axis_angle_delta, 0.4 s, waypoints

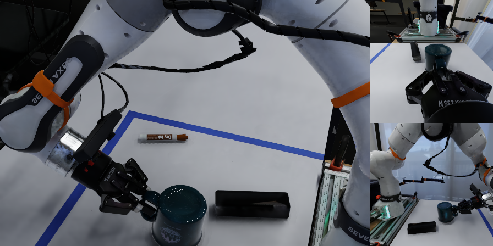R 400 26 75, -88 0 -48, 1 100 0, 25. Camera 134 629 828, 24 -73 -64, -95 -31 0

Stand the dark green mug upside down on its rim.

position: 1.6 0.3 -2.4; rotation: 0.04 1.00 -0.06 8.2; gripper: 0.0
